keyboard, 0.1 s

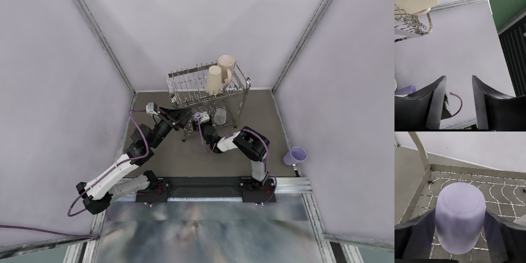R -17 826 551, -35 2 94, 93 -4 35, 70. L -53 501 371, 62 -24 75, -7 -97 -24, 42. Camera 965, -3 87 49, 100 3 0

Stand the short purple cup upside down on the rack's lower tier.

R> f6 x40 L> x1
